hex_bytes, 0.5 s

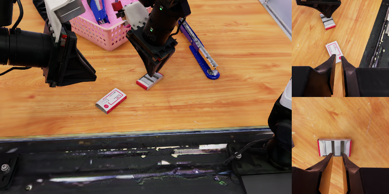R 17 398 464, -30 92 26, 66 0 75, 17. L -108 314 356, 81 43 39, 44 -1 -90, 8. Camera 437, 0 74 68, 100 0 0

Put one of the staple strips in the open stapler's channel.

7B67FF8A1800800800CF6800800800800800800E9C
